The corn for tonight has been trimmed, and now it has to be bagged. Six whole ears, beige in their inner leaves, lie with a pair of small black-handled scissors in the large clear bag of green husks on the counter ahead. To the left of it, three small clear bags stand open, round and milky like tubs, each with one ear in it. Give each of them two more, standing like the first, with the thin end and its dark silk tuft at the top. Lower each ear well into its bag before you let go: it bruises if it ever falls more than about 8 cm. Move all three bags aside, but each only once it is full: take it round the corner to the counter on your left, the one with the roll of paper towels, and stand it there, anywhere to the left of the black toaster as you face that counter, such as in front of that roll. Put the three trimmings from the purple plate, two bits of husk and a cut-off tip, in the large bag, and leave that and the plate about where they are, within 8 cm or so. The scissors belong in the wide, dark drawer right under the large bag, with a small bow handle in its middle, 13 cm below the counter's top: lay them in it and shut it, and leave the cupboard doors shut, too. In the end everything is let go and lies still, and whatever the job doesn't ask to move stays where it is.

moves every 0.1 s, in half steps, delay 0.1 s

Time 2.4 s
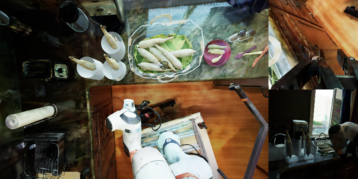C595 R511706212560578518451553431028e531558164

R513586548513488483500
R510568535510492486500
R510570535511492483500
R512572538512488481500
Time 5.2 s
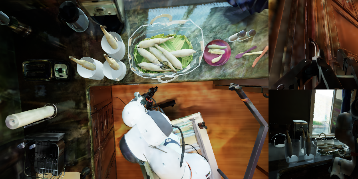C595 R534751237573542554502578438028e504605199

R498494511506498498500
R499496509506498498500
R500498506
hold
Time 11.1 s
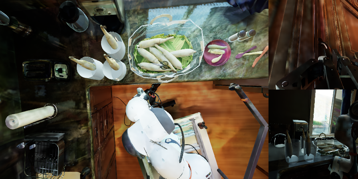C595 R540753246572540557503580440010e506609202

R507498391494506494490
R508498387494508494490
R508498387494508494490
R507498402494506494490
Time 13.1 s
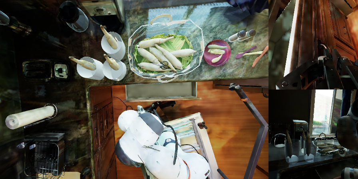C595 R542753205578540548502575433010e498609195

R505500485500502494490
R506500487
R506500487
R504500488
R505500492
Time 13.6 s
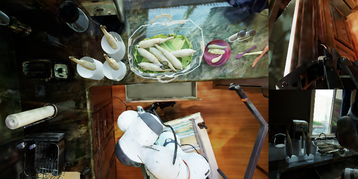C595 R542753203578540548503574433010e497609195

R505500496
R505500496
R505500496
R505500496
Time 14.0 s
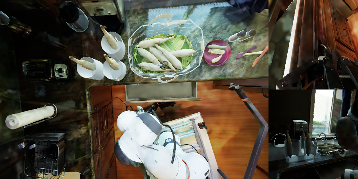C595 R542753203579538548504575434010e496610194

R505500496
R505500496499502498518
R505500496499502498518
R503500497500502500517
R494506506499498503508
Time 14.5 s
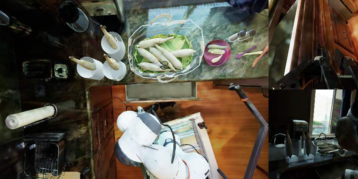C595 R543752202580537547504575434020e496610194

R490508512
R490508512
R490508512
R491506512
R495506508
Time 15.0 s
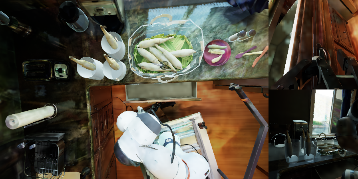C595 R543752202580537547504575434028e496610194

R498504505
R501504502
R480490486490506497500
R458474471483514489500
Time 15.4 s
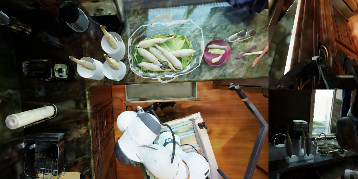C595 R542752203580537548505575434028e496610194

R448430468473510495500
R444386474464502500500
R459346493461496510500
R477320506457494518500
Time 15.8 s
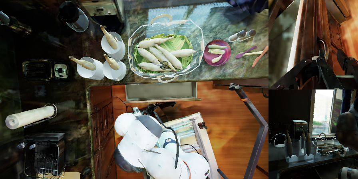C595 R533747199581542541506565424028e499602192

R498358507470498517500
R509364531475498524500
R513372546475498530500
R511376572475498537500
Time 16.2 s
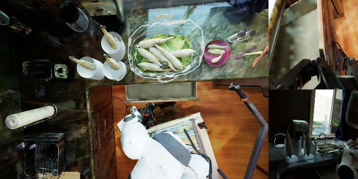C595 R529728204575555536503551414028e514577185

R511374596477500542500
R513388595482500538500
R514404586485500535500
R511424572488500532500
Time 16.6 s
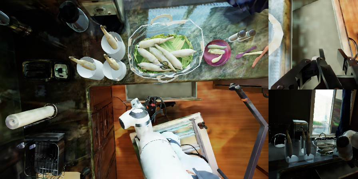C595 R529713219562573529496540409028e532561171

R508450546489502523500
R506460547489502523500
R505466554489502523500
R502464571489502527500
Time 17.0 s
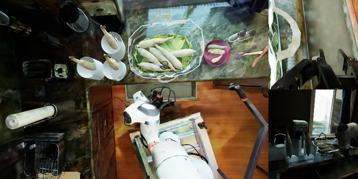C595 R529705229552581525492534406028e539556162

R503468563491504522500
R502470570491504522500
R499472573489502523500
R498470582486502526500
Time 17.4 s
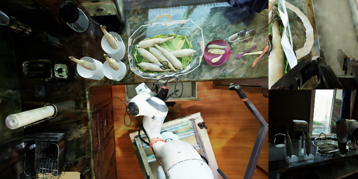C595 R530701238544587521488529405028e542555161

R499476568489502523500
R501480572489502523500
R497484575489502523500
R495484585486502526500
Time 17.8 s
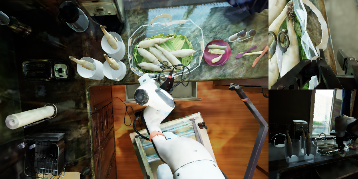C595 R530695250533593516486522403028e544555162

R494490572489502521500
R494492579489502523500
R495492580487502524500
R495490585484502527500
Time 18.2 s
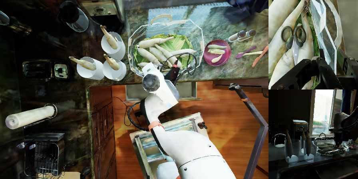C595 R529691260523596513484516403028e545556165

R496494572486502520500
R497496563485502518500
R493498551485502516500
R491498546485502516500
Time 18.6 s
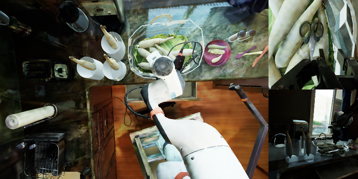C595 R530687273511599509483511402028e547558171

R491498539486502514500
R488502532487502511500
R487504524489502510500
R488504519489502510500
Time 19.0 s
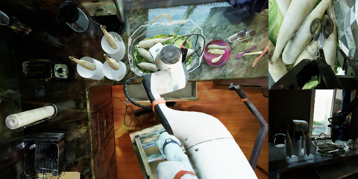C595 R530686279506600506483507402028e547560175

R489504517489502510500
R490502514488502509500
R490502514488502509500
R489504510490502508500
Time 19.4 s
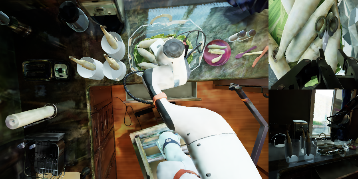C595 R530685282503600504483505402028e548561178

R489508504490504508500
R489510500491504505500
R490510495491504505500
R490508495491502505500
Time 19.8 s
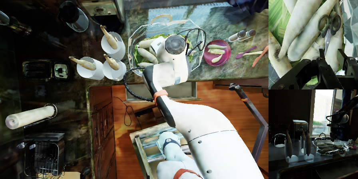C595 R530685284502600504483504402028e548562179

R492506495491502505500
R492506496493502505500
R496504499
R497504499
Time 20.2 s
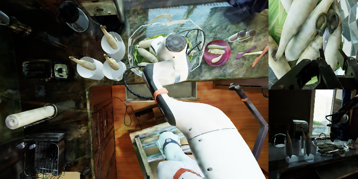C595 R529685283500600500482500402028e548563180

hold
hold
hold
hold
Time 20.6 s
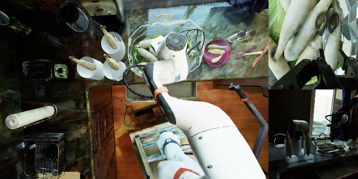C595 R528686283499600500482499402028e549563181

hold
R517510494511500494540
R531522487520500491540
R552538479532500484540
R567548467540502481538
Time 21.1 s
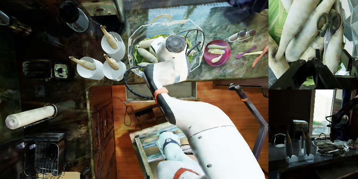C595 R529687284500600501483501402041e549563181

R554534466532502484528
R537532467526502489519
R522528479521502493510
R517528488519502495500
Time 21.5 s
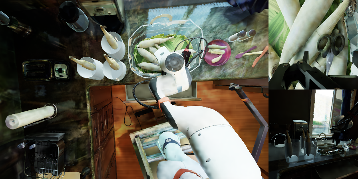C595 R538696281508598516484517403078e549562179

R509522490516502496500
R502524495512500498500
R496524499508500499500
R493526505509500501500
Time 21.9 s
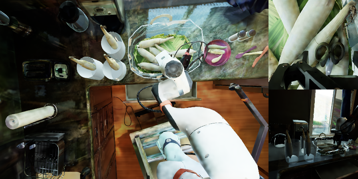C595 R541699280511597520484522404079e549563180

R493526505507500502500
R494524506507502502500
R495522508506502500500
R495522510508500499500
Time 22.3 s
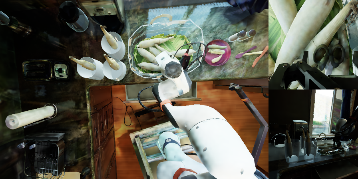C595 R541702280510597520484522404079e549564182

R493516511508500499500
R493512511506500500500
R491506510507500502500
R491502510507500502500
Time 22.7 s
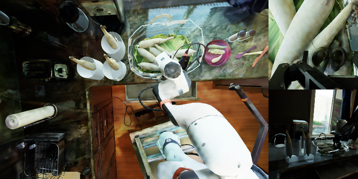C595 R542705280511597520484522404079e549565184

R493502509507500502500
R492502507507500502500
R493504505
R496504499
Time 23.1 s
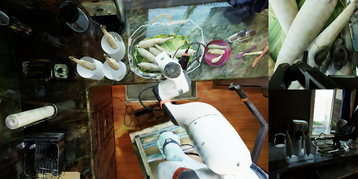C595 R541705281510597522484524404079e549565184

R497502497
hold
R501498496
R502498495
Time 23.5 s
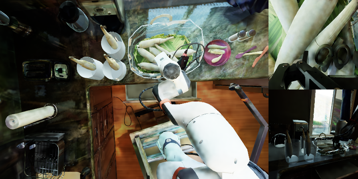C595 R541705282510597524484525405079e549566185

R501498497
R501496497
R501496497
R501496497
R501496497
R501496497
R501496497
R501496497
R501496497
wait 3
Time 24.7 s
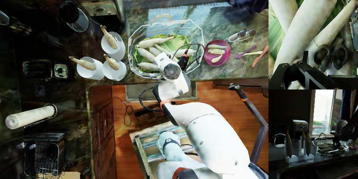C595 R541705281510597524484525405079e549565184

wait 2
R501504502
R501508504
R501508504
R501508504
R501508504
R501508504
R499508504
R499508504
R499508504
R498506505
R498502507
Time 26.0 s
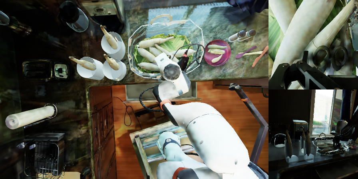C595 R541706281510597523484525404079e549565184

R498500507
R500498506
R499498504
hold
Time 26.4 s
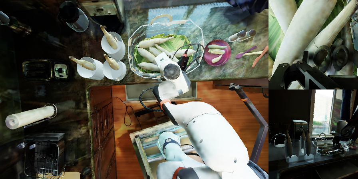C595 R541706281510597524484525404079e549566185

hold
hold
hold
R500500500499502498460
R500500500499502498460
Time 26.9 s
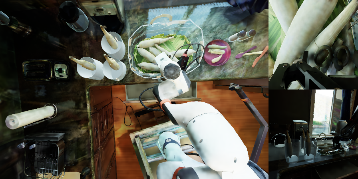C595 R541706282510597524484525405079e549566185

R500500500499500498460
R499504492497500499460
R500508487497500499460
R500508487497500499460
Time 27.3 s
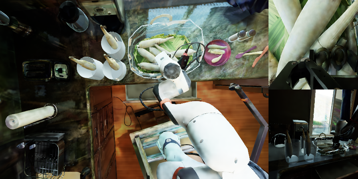C595 R541705283510596525484526405060e549566185

R500508487497500499460
R500508487
R500508487
R500508487
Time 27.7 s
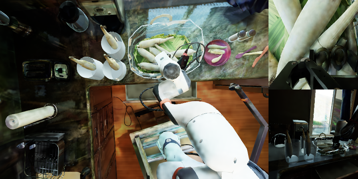C595 R541705283511596525484526405060e548566185

R500508487
R495478481
R490448474496504501490
R473424444492514503490
R457402416489524504490
R447412400487528505490
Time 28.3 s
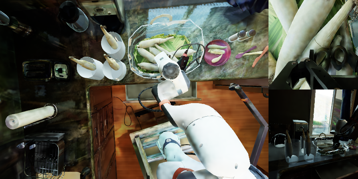C595 R539703280511597522480524405060e548564182

R445428394489530504490
R451448399489532506490
R454466402489532506490
R455476406489534506490
